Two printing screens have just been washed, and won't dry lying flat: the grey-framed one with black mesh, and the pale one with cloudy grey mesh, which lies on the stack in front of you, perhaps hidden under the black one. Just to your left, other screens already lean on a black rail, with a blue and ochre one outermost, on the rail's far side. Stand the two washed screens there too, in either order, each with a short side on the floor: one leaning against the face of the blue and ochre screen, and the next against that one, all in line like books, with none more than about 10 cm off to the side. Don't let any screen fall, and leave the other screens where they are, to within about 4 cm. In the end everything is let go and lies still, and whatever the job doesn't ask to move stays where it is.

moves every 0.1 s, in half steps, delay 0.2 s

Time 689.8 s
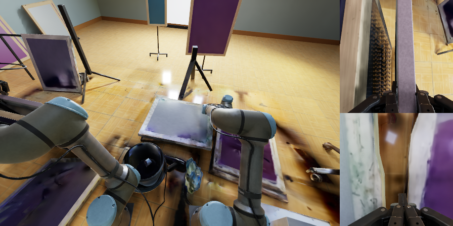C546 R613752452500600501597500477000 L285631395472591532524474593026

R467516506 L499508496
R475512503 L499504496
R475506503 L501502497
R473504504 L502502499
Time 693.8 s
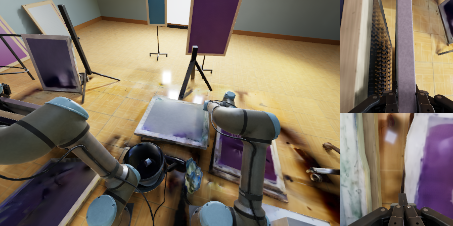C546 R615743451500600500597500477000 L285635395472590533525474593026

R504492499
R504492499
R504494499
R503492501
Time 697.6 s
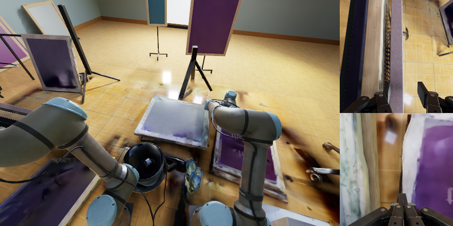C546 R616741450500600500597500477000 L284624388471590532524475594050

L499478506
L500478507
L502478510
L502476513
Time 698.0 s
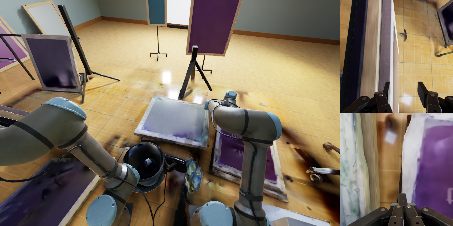C546 R616741450500600500597500477000 L284619389471590532524474594050

L502476513
L502476513
L501484509
L501496504
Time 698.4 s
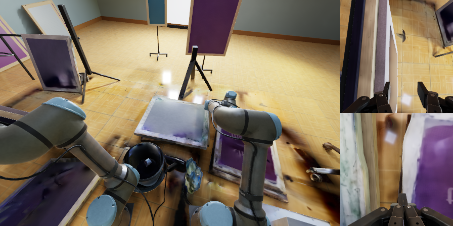C546 R616741450500600500597500477000 L285613392471590532524474594050

L498504501
L498506501
L497504499
L497504499
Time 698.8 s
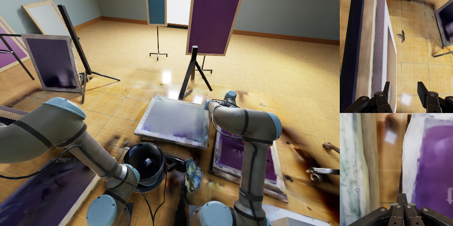C546 R616741450500600500597500477000 L285612392471590532524474594050

hold
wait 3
L524526544501512494500
L593588659501544484500
L703666792504584471500
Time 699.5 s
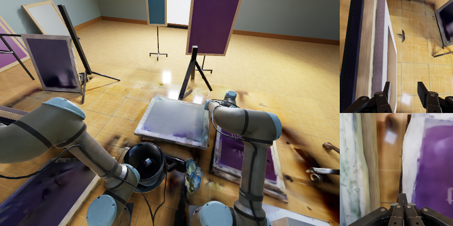C546 R616741450500600500597500477000 L285613393472590532525474593050

L669628729504566478500
L733648740503574473500
L646586637501544484500
L768646711503574473500
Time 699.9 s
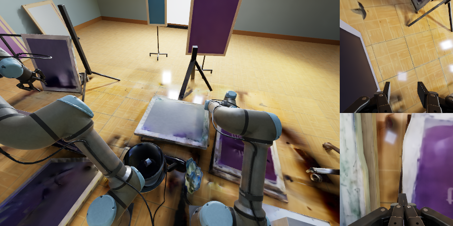C546 R616741450500600500597500477000 L314637434501592540556467576050

L772634671506568474500
L740616645504556478500
L636562566503530486500
L548520520501510494500
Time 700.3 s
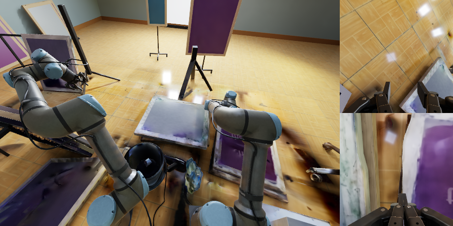C546 R616741450500600500597500477000 L364663469533588534577454544050

L539514517502508496500
hold
L500496500
L500494500
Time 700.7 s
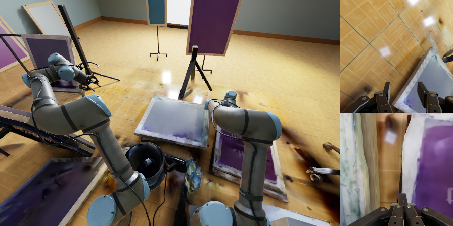C546 R616741450500600500597500477000 L369666472536587533577452541050

L500494500
L500494500
L500496500
hold
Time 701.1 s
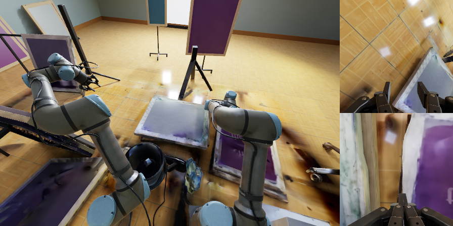C546 R616741450500600500597500477000 L369666472536587534577452541050

hold
hold
L512514506499504496500
L540554523501514487500
L585612546503528476500
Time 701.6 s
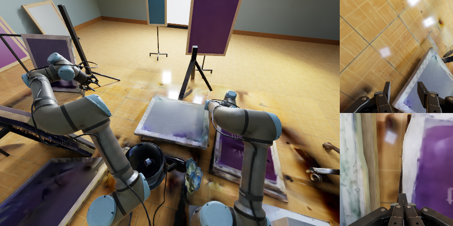C546 R616741450500600500597500477000 L370666472536587534577452541050

L629666559508540465500
L664700564511546456500
L687718555513546449500
L699724544517542447500
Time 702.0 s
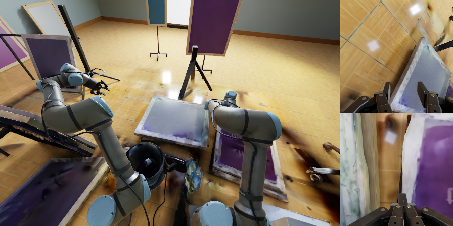C546 R616741450500600500597500477000 L390690481559576527573435521050

L696716530520534447500
L681700515517524451500
L655672502515516458500
L620634494512510468500
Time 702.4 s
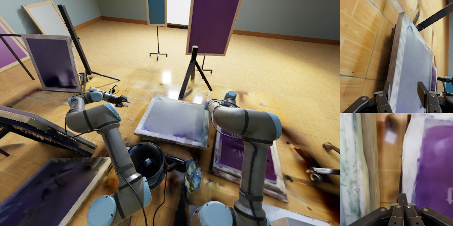C546 R616741450500600500597500477000 L425729488585549518550413498050

L576588494508506480500
L535542495502502492500
L510514498
L503506498
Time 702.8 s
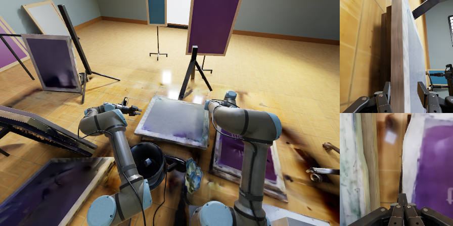C546 R616741450500600500597500477000 L441747487592535516536407491050

hold
hold
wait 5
L511506502500500500538
L522508504500502500538
